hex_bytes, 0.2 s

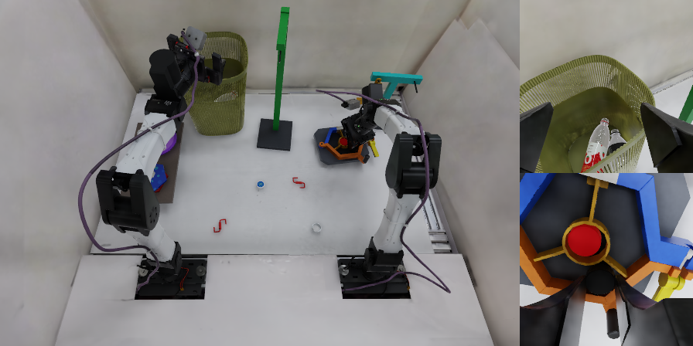R 345 880 630, -13 94 33, 92 -1 38, 30. L -145 559 710, 41 -7 91, 91 13 -40, 90. Camera 943, 0 87 50, 100 0 0

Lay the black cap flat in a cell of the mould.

7FA7FD7FC800800800CD0800800800800800800000
